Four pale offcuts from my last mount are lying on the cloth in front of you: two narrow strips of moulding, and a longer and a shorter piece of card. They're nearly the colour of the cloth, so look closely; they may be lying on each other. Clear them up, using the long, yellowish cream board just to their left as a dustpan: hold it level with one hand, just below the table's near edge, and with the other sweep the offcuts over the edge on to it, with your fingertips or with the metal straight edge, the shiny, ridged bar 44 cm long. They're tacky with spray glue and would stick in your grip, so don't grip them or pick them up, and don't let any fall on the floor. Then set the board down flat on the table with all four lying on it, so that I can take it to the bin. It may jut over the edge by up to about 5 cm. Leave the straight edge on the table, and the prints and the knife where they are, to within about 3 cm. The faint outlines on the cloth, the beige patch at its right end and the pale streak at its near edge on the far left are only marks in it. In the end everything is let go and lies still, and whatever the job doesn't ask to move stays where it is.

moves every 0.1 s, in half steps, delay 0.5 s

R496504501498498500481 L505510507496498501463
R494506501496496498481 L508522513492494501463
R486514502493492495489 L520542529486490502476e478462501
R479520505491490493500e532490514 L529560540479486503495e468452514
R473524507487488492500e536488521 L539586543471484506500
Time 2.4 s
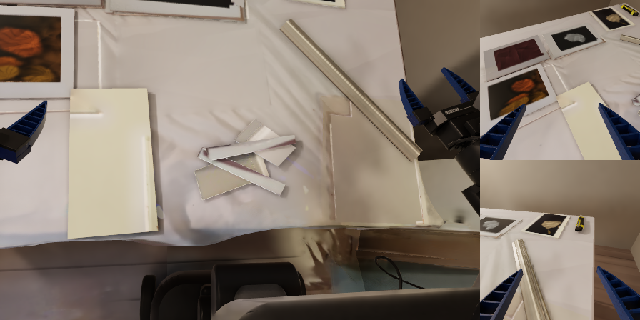C573 R622642332469527591595501532102e629634205 L444618301529559575594498465102e439610195

R469530506485484490500 L544592552469482506500
R465532508483482488500 L551596559469480506500
R462534509481480488500 L548600563467478508500
R460534511481480488500 L549602561467480508500e502482643
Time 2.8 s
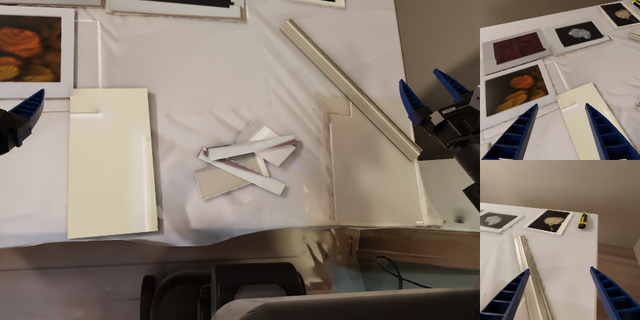C573 R620644333467531589594500535083e631634206 L446624305524565573596496472066e436607198

R462536511481480488500 L546596562469482508500e526504643
R460534511481480488500 L537586553473484507500
R462534511481480488500 L540574550477486503500
R462530509481482488500 L528558536484488502500
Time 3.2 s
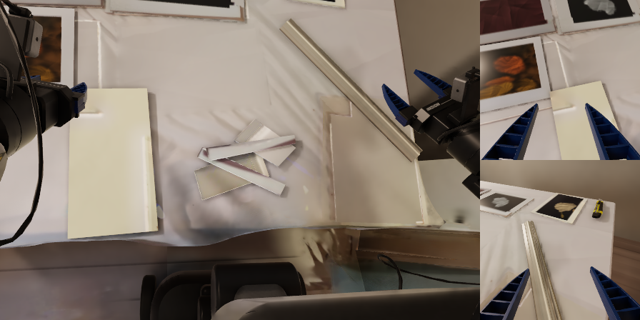C573 R614651334460544580589498546083e637632212 L454644316510580559599494490066e431601214

R467530508483482490500 L521544525490492503500e526496552
R471524508487484492500 L509530511494496501500e504480529
R477520507489488493500 L499518504
R483512506493492493500 L496514501
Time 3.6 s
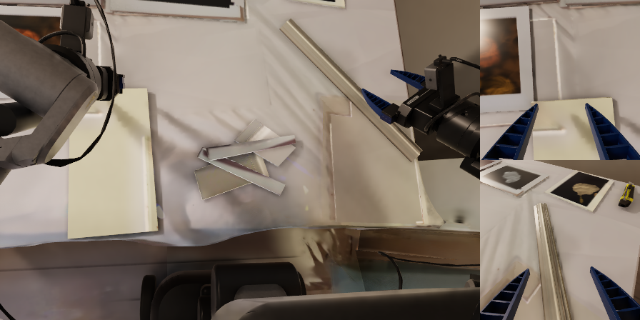C573 R606659335454558567581498558083e641630223 L462663327499591540600498505066e435602239

R489510505495494495500 L498514500
R496506501e513486510 L500514500e494486503
Re516488504 L500512500e494482503
L498510498
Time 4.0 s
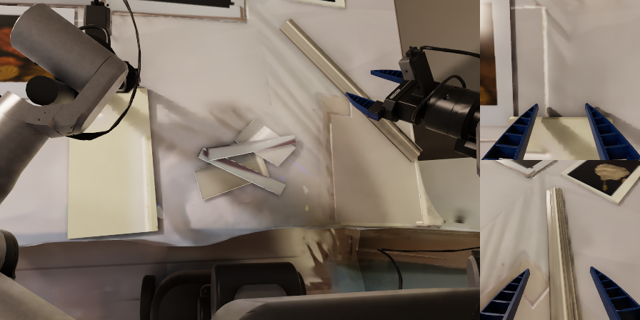C573 R600665336451568555574500567083e642627234 L466672331497594534599500510066e441604249

L499510496
L499510494
L499510494
L499510492
